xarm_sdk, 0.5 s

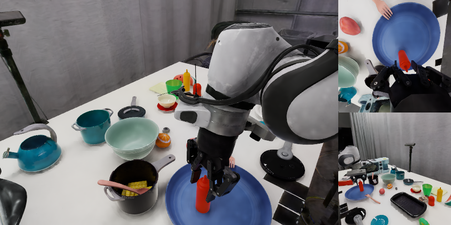R 464 308 85, 5 16 -99, -94 33 0, 54. Camera 311 588 487, 56 -63 -53, -76 -65 -3
arm.set_servo_cartesian([464.3, 308.0, 85.3, 179.7, 9.9, -109.4])
arm.set_gripper_position(525)

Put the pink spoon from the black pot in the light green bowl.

arm.set_servo_cartesian([466.6, 311.1, 85.7, 179.7, 9.7, -109.4])
arm.set_gripper_position(526)
